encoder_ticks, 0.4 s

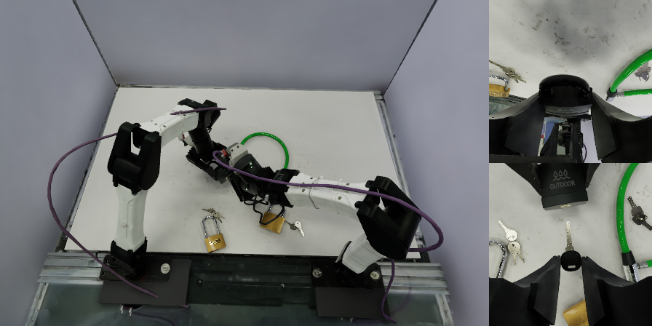R joints 56 89 54 -11 12 12, 240 7 100, 55 45 -70, 64 -77 1, 24. L joints -25 122 95 -68 15 -74, 310 82 67, -18 -19 -96, 76 -65 -1, 54. Camera -188 -23 925, 53 2 -85, 3 -100 -1
2690,3061,2659,1922,2186,2181,24,1764,3434,3128,1275,2221,1210,54

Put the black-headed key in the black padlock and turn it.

2683,3088,2635,1987,2179,2172,18,1764,3434,3128,1275,2221,1210,49
